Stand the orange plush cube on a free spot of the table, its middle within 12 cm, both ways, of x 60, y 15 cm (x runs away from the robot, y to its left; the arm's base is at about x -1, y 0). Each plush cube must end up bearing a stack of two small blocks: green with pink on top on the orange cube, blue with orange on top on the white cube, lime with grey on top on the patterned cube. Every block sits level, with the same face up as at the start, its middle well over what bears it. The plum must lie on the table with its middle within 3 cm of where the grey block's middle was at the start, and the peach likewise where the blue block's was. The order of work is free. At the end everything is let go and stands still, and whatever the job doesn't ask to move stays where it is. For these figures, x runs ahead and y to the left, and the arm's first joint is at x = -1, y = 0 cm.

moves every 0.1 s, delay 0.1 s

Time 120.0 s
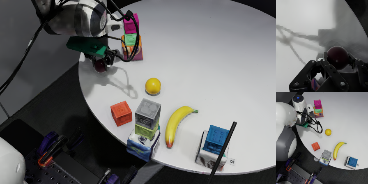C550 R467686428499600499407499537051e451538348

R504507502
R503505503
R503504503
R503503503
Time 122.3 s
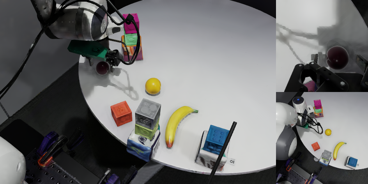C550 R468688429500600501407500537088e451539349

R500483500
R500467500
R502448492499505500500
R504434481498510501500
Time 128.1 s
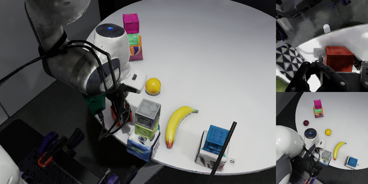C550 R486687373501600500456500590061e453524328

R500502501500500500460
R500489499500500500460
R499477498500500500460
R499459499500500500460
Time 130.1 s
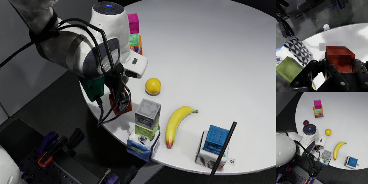C550 R486672372501600500455500590046e444517315

R500502501
R500502501
R500502501
R500502501
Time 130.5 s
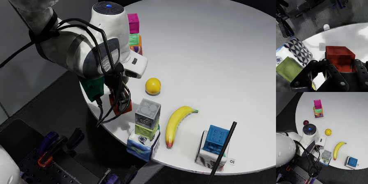C550 R486672372501600500456500590046e444516314

R501485501500497500490
R502469501500494500490
R507445499500491500490
R511426497501488500490
R519415493502486500490
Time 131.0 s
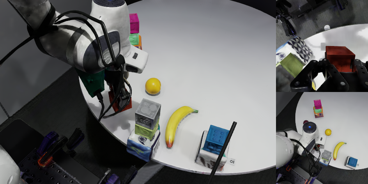C550 R487664373500600498452502588046e440515308

R525413487502485500490
R533417481502485500490
R539424478502484500490
R546433475502484500490
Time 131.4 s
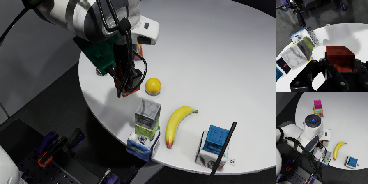C550 R495640369500600499441501581046e431512293

R551440474501484500490
R550454476501485500490
R548464479500487500490
R545473481500487501490
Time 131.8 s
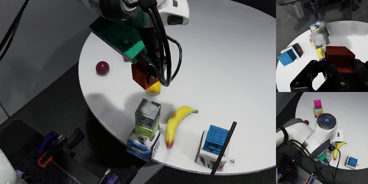C550 R509625360501600500432500574046e427512285

R533481488500490501490
R535487488500490501490
R539491487500489500490
R545492484499489500490
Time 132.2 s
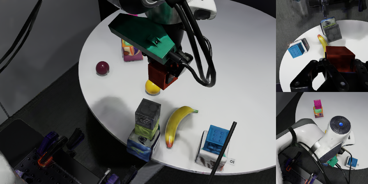C550 R518620355501600501427500568046e429512285

R538494487499491501490
R540498487499490501490
R542502487500489501490
R547505484500489501490
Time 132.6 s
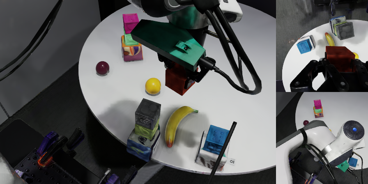C550 R528619349501600500423500563046e433512288

R539504488500491500490
R540510490501491500490
R540516492501490500490
R544521492502489500490
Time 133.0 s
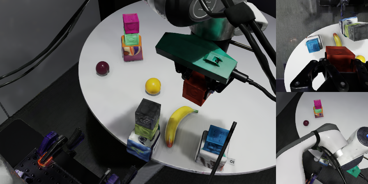C550 R537622342500600498418501558046e438512292

R538518496503491500490
R536525498503491500490
R534530499503491500490
R535536499504490500490
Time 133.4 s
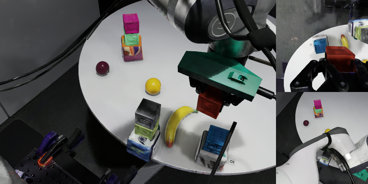C550 R545628338500600497415501552046e444514297

R530529500504491500490
R527534501503491499490
R523534503503491499490
R520535504504491499490
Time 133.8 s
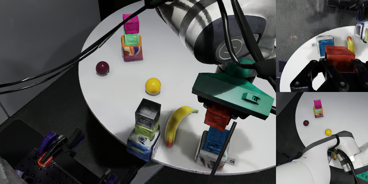C550 R551638335499600497411501546046e451516303

R519533504504492499490
R517525504504494499490
R515520505504495499490
R513516506504496499490
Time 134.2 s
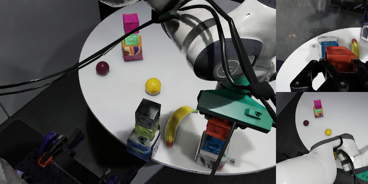C550 R552647334499600497409500542046e456518307

R512514507504496499490
R511513508504496498490
R510512508504496498490
R510512508504497499490
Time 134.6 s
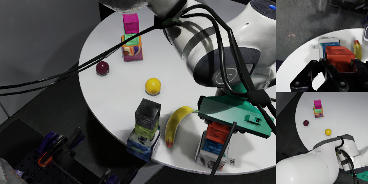C550 R553651334499600497408500540046e458519309

R509512507504497499490
R509512507504497499490
R510509507504497498490
R509506507504497498490
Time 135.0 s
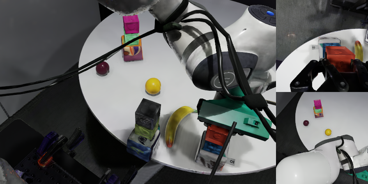C550 R553654334499600497408500539046e459520310

R509503507504498499490
R508502507505498499490
R508502507505498499490
R508502507504498499490
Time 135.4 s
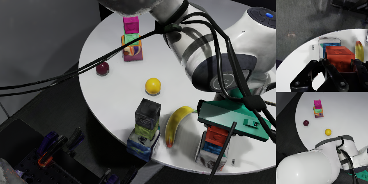C550 R554654335499600498408500539046e460521311

R507502505503498499540
R506501504502498499540
R504501503501499499540
R502501501500500500536
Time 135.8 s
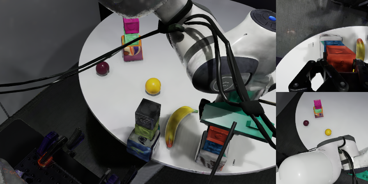C550 R556654336500600501407500537062e461521311

R500500500500500500527
R499500500500500500519
R499500499500500500510
R499499499
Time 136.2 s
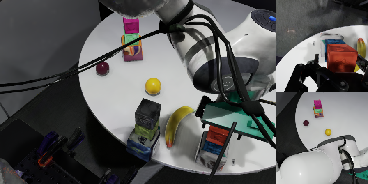C550 R556655336500600501407500537088e461521311

R499499499
R499499500
R499499500
R499500500
R499500500
R499500500
R499500500
R499500500
R499499500
R499500500
R499500500
R499500500
R499500500
R499500500
R499500500
R499500500
R499500500
R499500500
R499500500
R499500500
R497479499
R496457498
R496435498
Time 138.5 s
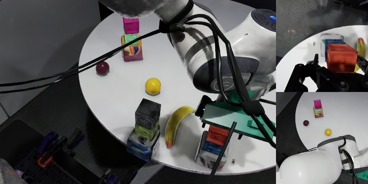C550 R556652337501600501407500537088e459520309

R495419496
R496435495
R497458494
R497482494497502501500
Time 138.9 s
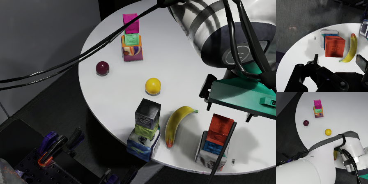C550 R555633337502600504407500536088e452516303

R498497494496502502500
R499503494495502502500
R500502494495502501500
R502501495496501501500
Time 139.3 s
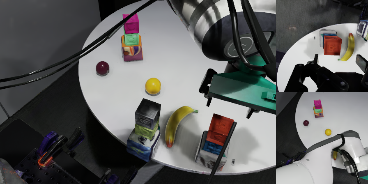C550 R554632336501600503407500537088e450515301

R503500497
R503499499
R504498500
R503498500
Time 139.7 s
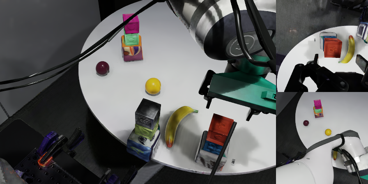C550 R554632336500600500407500537088e451516302

R502499501
hold
hold
hold
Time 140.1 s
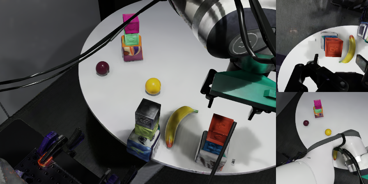C550 R555632336500600500407500537088e451516302

hold
hold
hold
hold
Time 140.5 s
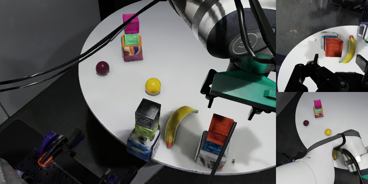C550 R555632336500600500407500537088e451516302

hold
hold
hold
hold
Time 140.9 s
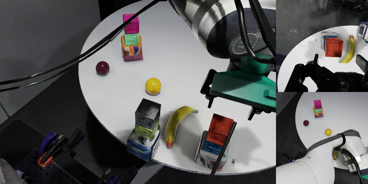C550 R555632336500600500407500537088e451516302

hold
hold
hold
hold
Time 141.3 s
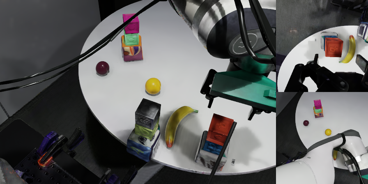C550 R555632336500600500407500537088e451516302

done
